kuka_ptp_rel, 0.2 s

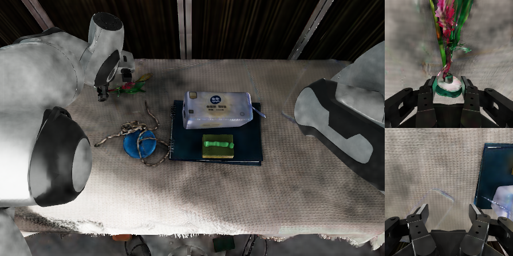R joints 25 1 -31 -136 3 146 123, 538 -298 197, 17 1 -99, -7 100 0, 63. L joints -3 39 8 -102 20 134 16, 627 354 29, -10 32 -94, -95 -31 0, 38. Camera 201 4 851, 37 3 -93, 9 -100 1

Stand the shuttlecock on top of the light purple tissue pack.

R: GRIP(63.3)
L: PTP_REL {A1 1.11, A2 -4.10, A3 -1.99, A4 -2.94, A5 -3.00, A6 0.67, A7 1.33}
L: GRIP(37.8)
